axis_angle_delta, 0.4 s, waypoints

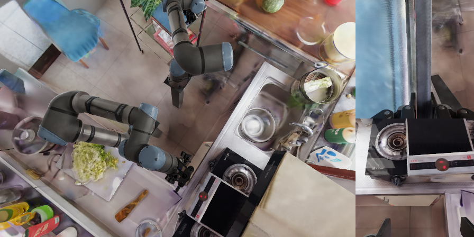R 373 -278 1076, 46 1 -89, 1 -100 -1, 88. L -126 545 877, 0 -1 -100, 98 -20 0, 19. Camera 281 -199 1888, -9 13 -99, 83 56 0

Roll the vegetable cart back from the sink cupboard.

left position: -0.3 0.1 0.0; rotation: 1.00 0.05 0.02 0.4; gripper: 3.6
